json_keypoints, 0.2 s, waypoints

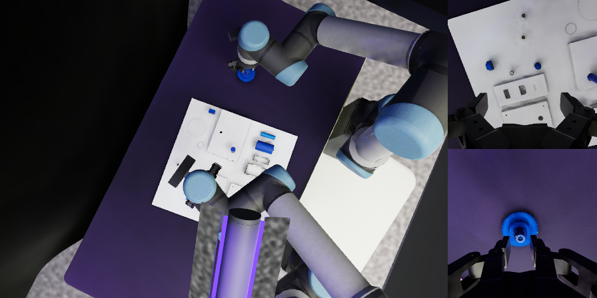R 456 -234 82, 0 -1 -100, -77 -64 1, 25. L 420 169 152, 0 1 -100, -18 -98 -1, 85. Camera 373 134 1343, 3 -7 -100, -91 -42 0
{"right": {"points": [456.9, -233.1, 202.2, 473.8, -219.4, 82.0, 439.1, -248.1, 82.3]}, "left": {"points": [419.7, 168.0, 271.9, 410.1, 117.0, 151.6, 429.4, 220.2, 152.2]}}

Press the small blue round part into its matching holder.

{"right": {"points": [456.8, -234.3, 202.2, 474.9, -220.2, 82.2, 439.8, -248.7, 82.1]}, "left": {"points": [427.2, 137.2, 191.9, 431.3, 84.7, 72.0, 423.9, 189.4, 71.9]}}
